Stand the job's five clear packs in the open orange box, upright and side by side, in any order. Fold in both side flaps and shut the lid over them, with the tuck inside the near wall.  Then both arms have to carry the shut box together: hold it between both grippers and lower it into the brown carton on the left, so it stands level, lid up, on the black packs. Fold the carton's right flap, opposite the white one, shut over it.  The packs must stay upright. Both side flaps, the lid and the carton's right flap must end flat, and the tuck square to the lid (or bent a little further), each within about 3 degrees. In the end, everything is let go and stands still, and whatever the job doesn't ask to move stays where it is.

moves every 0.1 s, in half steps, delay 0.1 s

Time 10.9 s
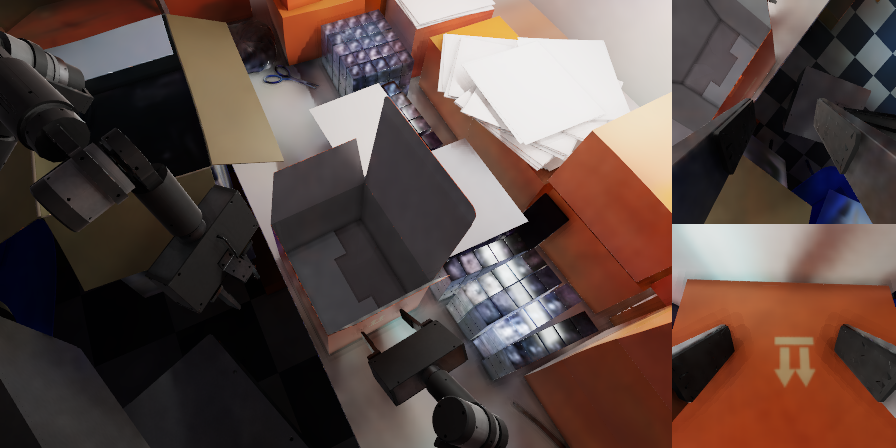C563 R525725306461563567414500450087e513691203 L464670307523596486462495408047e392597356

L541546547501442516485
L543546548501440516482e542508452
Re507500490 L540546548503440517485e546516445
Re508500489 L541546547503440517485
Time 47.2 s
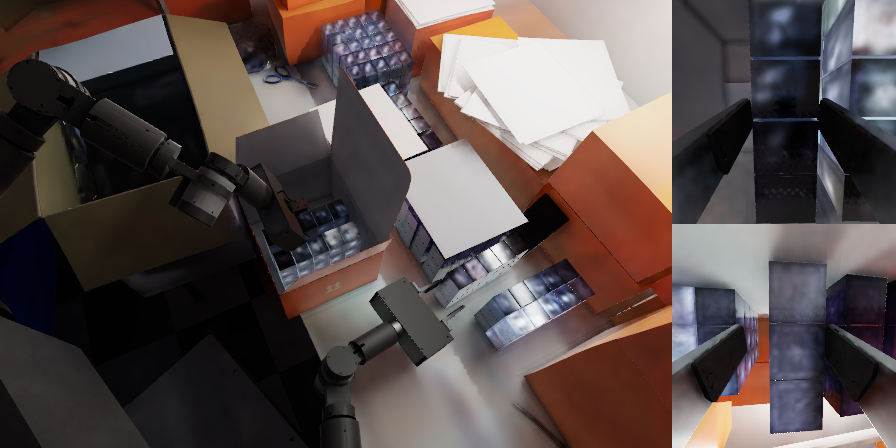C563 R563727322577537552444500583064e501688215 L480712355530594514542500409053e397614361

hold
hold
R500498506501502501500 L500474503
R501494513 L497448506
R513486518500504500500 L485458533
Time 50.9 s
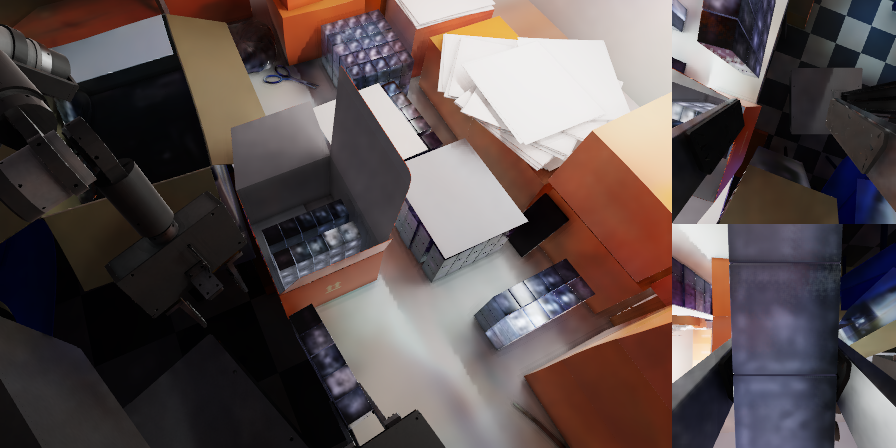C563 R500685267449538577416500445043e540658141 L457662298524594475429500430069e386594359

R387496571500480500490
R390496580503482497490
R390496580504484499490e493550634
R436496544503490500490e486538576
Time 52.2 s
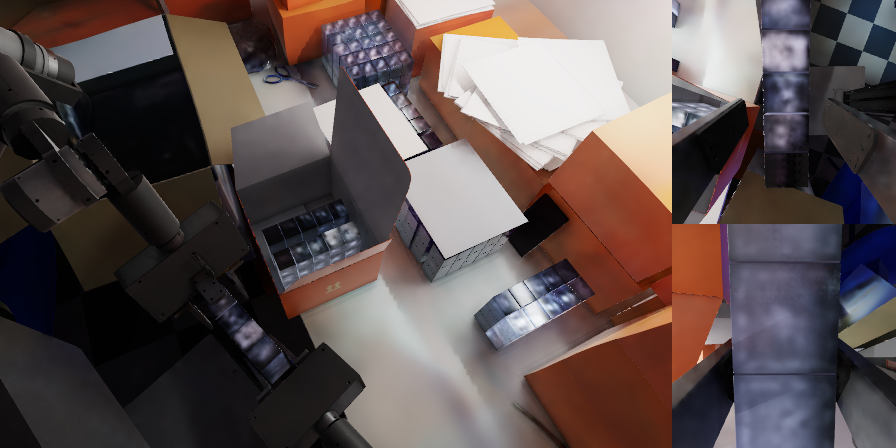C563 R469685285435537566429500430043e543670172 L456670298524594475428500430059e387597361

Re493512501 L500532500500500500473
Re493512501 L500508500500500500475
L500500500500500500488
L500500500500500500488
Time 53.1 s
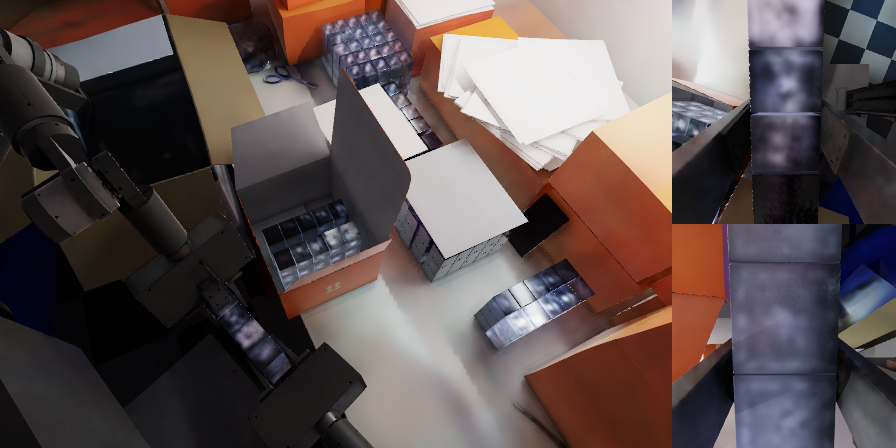C563 R470685285435537566429500430043e542671172 L456677298524594475429500430043e388599362

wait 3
R500500500500500500521
R500500500500500500521
R500500500500500500513
hold
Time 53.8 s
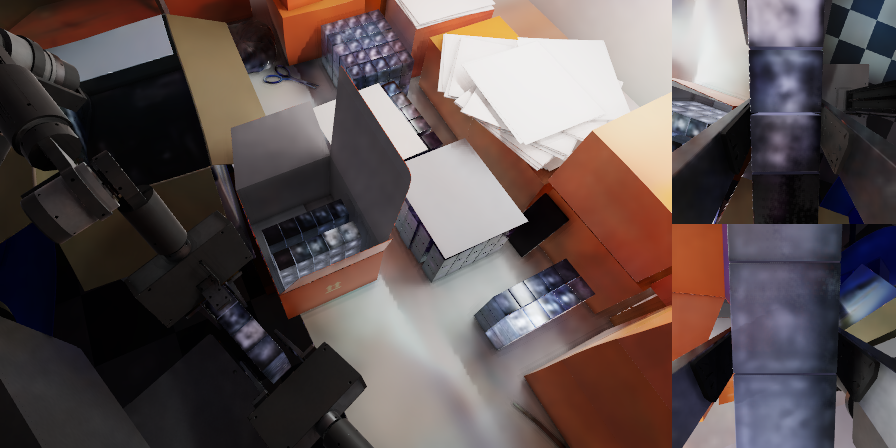C563 R470685285435537566429500430064e542671171 L456677298524594475429500430043e388599362

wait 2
R537500469
R572502436500502500500
R606518456499522501500 L473476544500478500490
R631532484499538501500e473500408 L448454589500458500490
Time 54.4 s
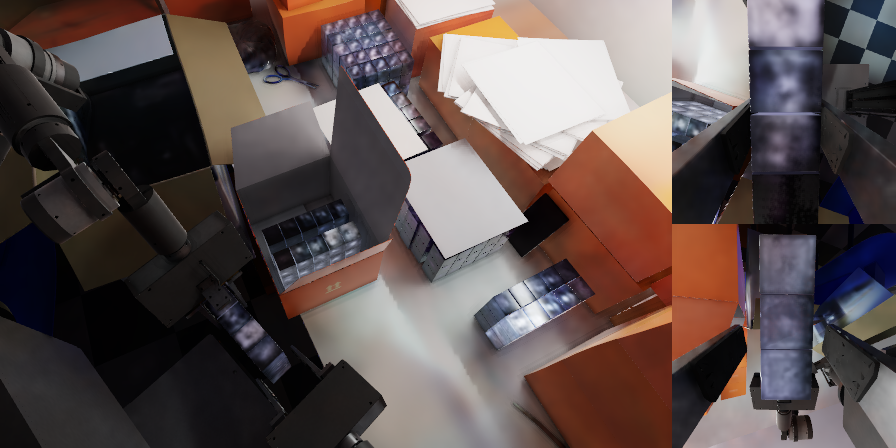C563 R480685278437536569427501432064e542669161 L455676300525594476431499427043e385599363

R647544505499548499500e469506427 L455452602501454499490
R653550519499556499500 L464456599501452501490
R646546529500558500500 L485468600501448501490
R637544535501556499500 L506482599500448500490
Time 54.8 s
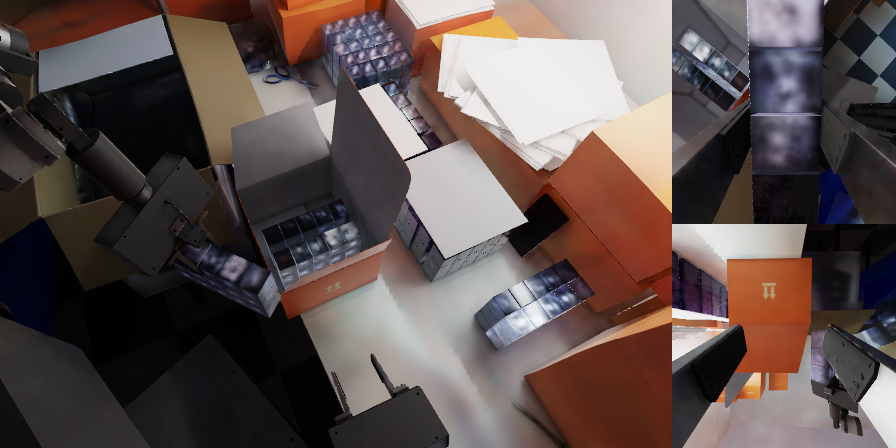C563 R512694280468537587406500465064e535671147 L446666321531594487462500408043e368593369

R622542542500556497500 L524492598500446500490
R612540549500560497500e388638561 L537498596501444499490
R605540551501564499500e360640592 L547502592501450499490
R591540545500562503500 L553502589500454500490
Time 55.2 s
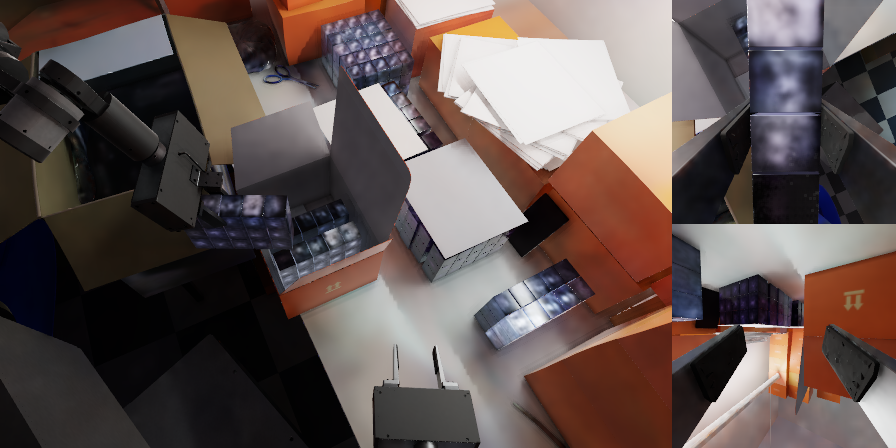C563 R540703290510537592401501510064e519688154 L452665342534594501503500400043e365591369

R576538534499560501500 L564504580500460500490
R567536527500562500500 L572506575500466500490
R555534518501562501500e349520626 L578508572500470500490
R545532511501560501500 L582510568500472500490
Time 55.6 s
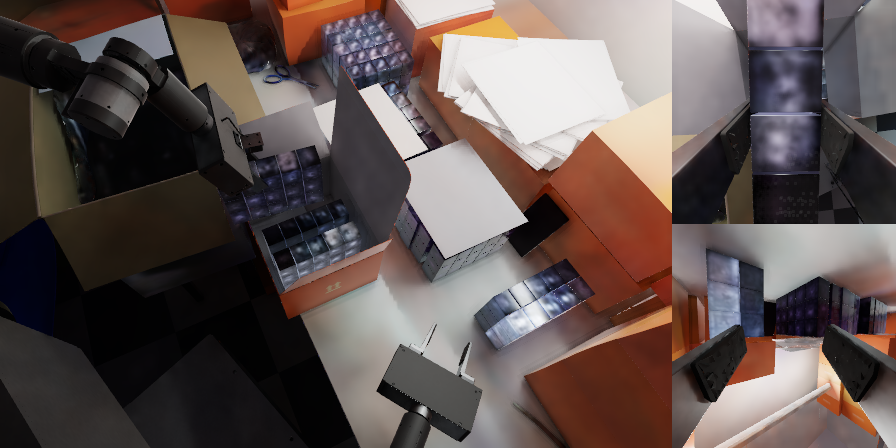C563 R557711296552537577417500556064e490703179 L467665360533594511533499406043e375591365

R545534517500556500500 L547508535501486501490
R547532527499550499500 L510504504
R552528549499538499500e567470583
R564528563499530499500
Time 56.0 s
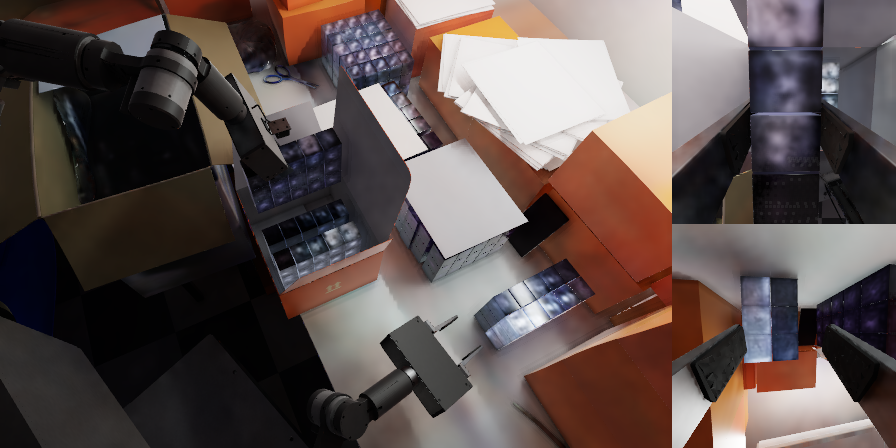C563 R568720301578538550446498584064e477699202 L475667367531594515542501409043e384594361

R540510537499516499500
R511496508
hold
hold
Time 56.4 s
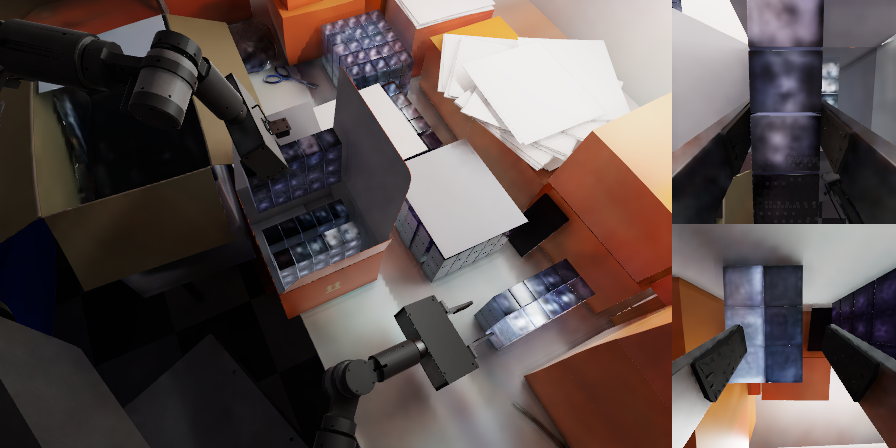C563 R575722307583537542455500589064e487694212 L475667367531594515542501409043e384594361

hold
R517500508500500500493 L497522497
R533502518500500500493 L496544496
R542500522 L497570497
R550498524e559472520 L499588499
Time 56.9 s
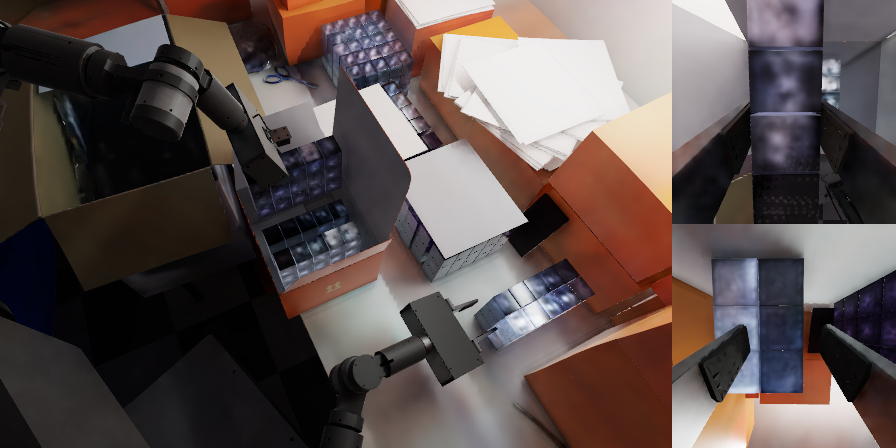C563 R579723310583538541455500589058e491692215 L475673366531594515541500409043e385596362

R551496525e562466520 L499596501
R552496524 L499598501
R530496513500500500472 L500600500
R508496500500500500472 L500600500
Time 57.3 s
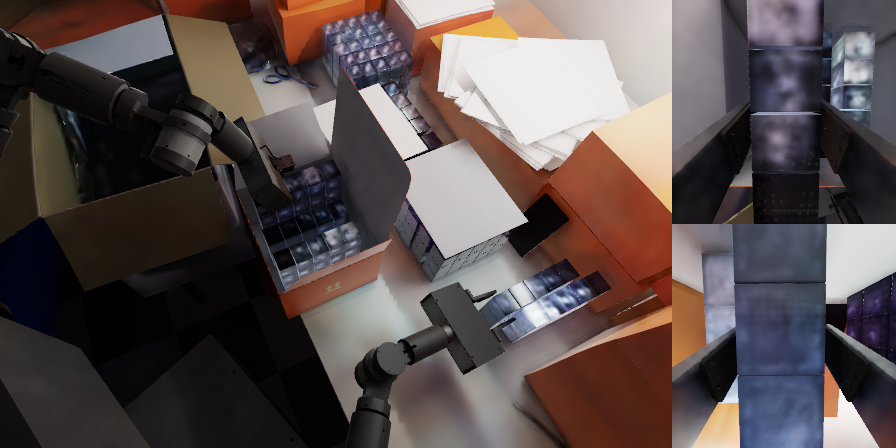C563 R589723314583538541456500590051e501686220 L475694366531594515542500409043e387603365

R501502496500500500460 L507558482
R501500499499500499460 L514514463
R500500500500500500460 L518500459
Re514498494 L518500462
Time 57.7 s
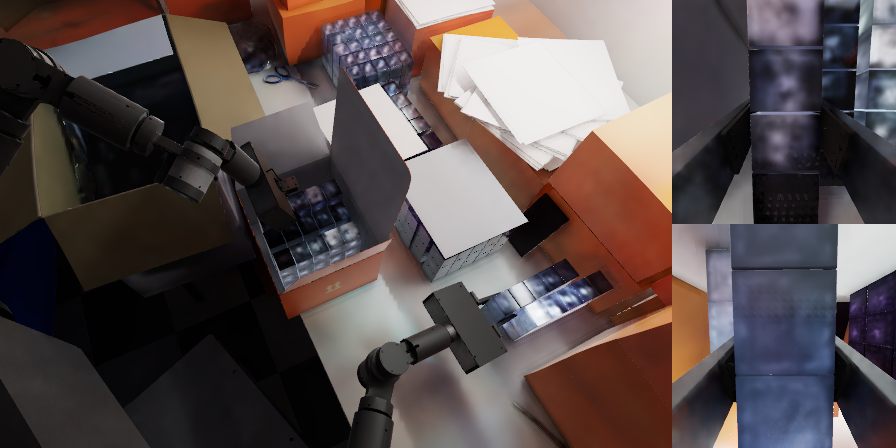C563 R590722314583538541455500589043e502685219 L476705362530594515542501409043e391608364

R491472494e511506483 L520500460
R483442489 L518500459
R465412482 L517502460
R449390475 L517502460
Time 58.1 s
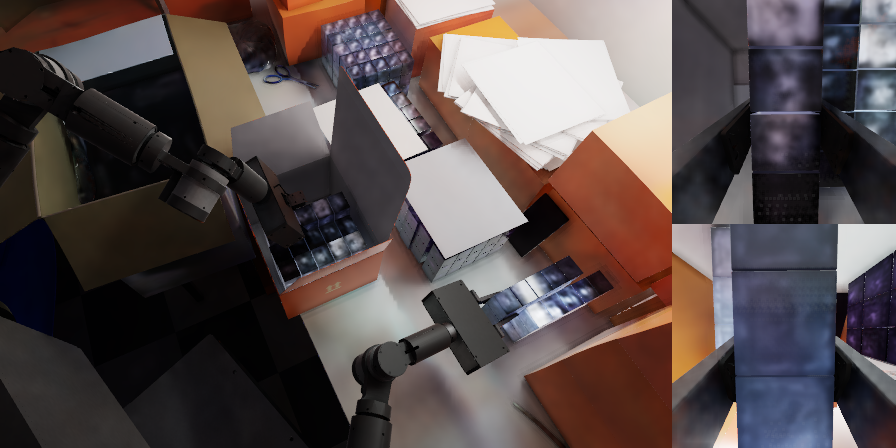C563 R587713312583538541455501589043e502687217 L480705354531594515542501409043e396608359

R443386475e504506487 L513500470
R441384478e520494494 L507500484
R441412483500484500490 L496500510
R441438489500470500490 L487500527
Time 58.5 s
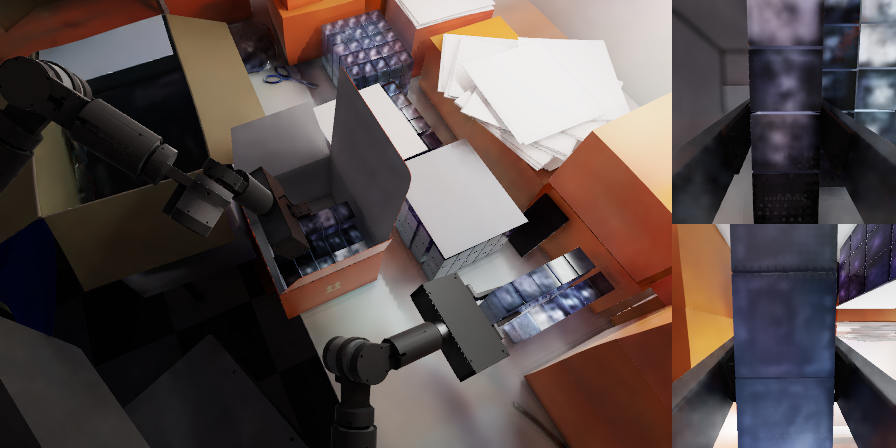C563 R577687306583537543454500589043e502689214 L482705349531594515541501409043e399608356

R442474493499454501490e538526428 L492524520
R441502497500440503490e555528399 L497548506
R436516487499434501490 L499538499
R433516476499434501490 L500518497
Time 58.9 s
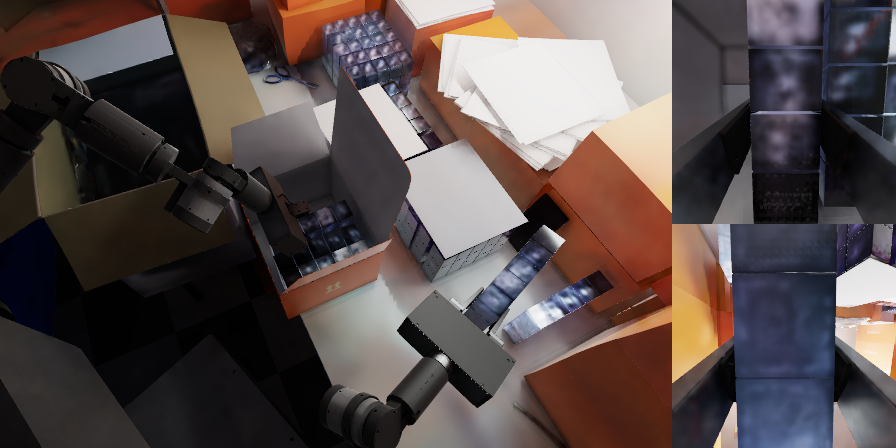C563 R566680303563537569426501567043e509694198 L481710352531594515542501409043e398610358

R421518449497436503490 L500508500499500499514
R408520428497436503490 L500502500499500499510
R395524418497434503490e538470346 Le503492494
R384526413496434504490e531454353 Le503492494
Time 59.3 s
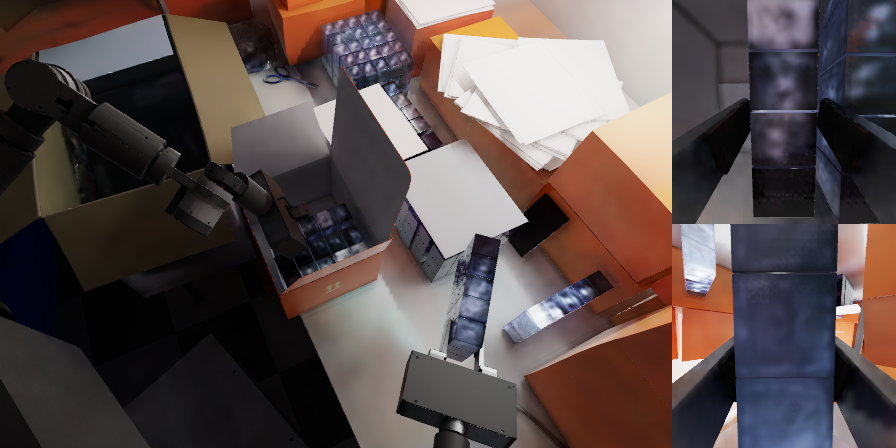C563 R552681291525536590403502526043e519693169 L481711352532594514541500409054e398611358

R371524414496434507490 L499466501
R361524416496434507490 L497434500
R350522427493436507490 L489410494
R341518438493436507490e501492487 L477398489
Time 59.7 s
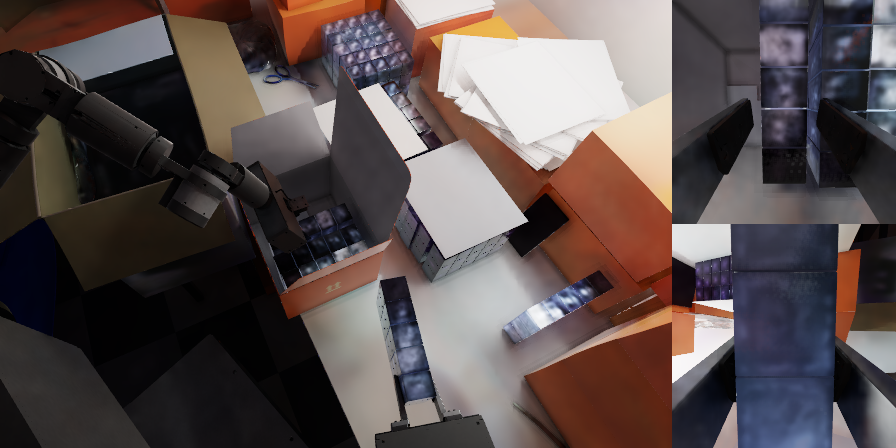C563 R527683272480537591403504478043e524682144 L481702352531594514541500409053e396606358

R334514471496440507490e502518533 L473400470500516500500
R330510498496446507490 L470408453500532500500
R346508533496460504490 L470420436500542500500
R360506561496472504490 L471428427500552500500
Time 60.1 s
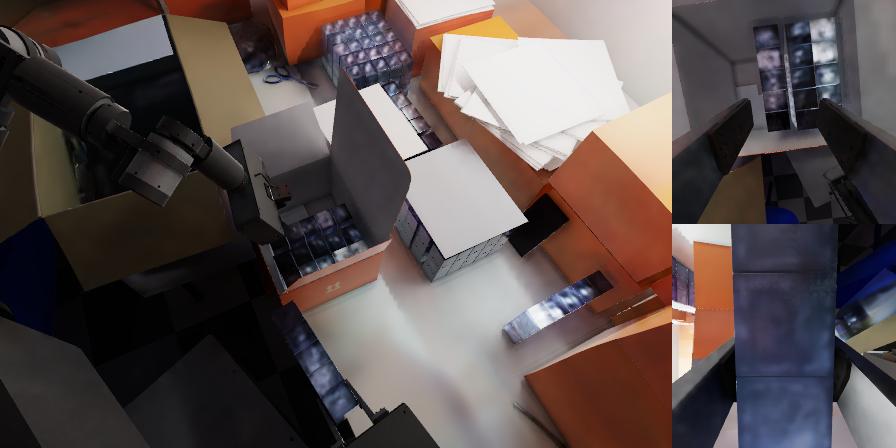C563 R496684270447537576418502442043e525684151 L475682344533594509525500403053e388596360

R366506573496476504490 L470438422500554500507
R367508574496478504490e479528626 L469444421500554500507
R417508536496486501490e478520574 L467456417500554500505
R463508497496492501490 L466466415500554500500
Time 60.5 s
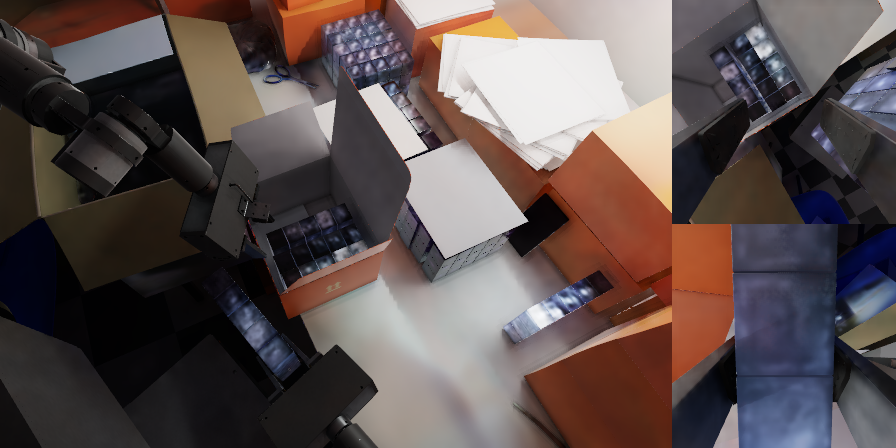C563 R473684286437537569427502432043e525689174 L468668327534594495483501402061e383593361

R479512487494494503490 L464478411500554500505
R480512489494496503490 L463488407499554501500
R480510489494496503490 L463492407499556501500
R479510487494494503490 L463494407500554500500
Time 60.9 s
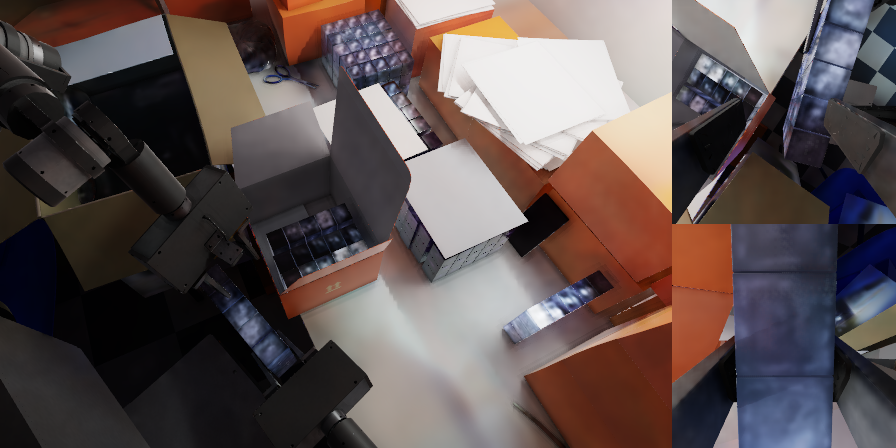C563 R472684286437537568427502432043e524690176 L460663308529594481443501418066e384593361

R487508490 L479498445500530500500e513492484
R493506496 L494502486499506501500
R496502499
hold
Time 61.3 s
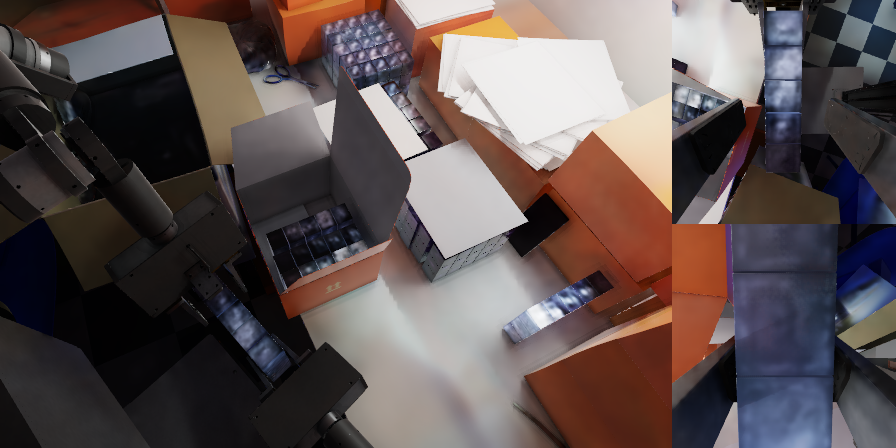C563 R470685285436537567428500430043e524690176 L457662298524594475428500430066e386593359

hold
hold
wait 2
L500528500500500500494
L501556501500500500494
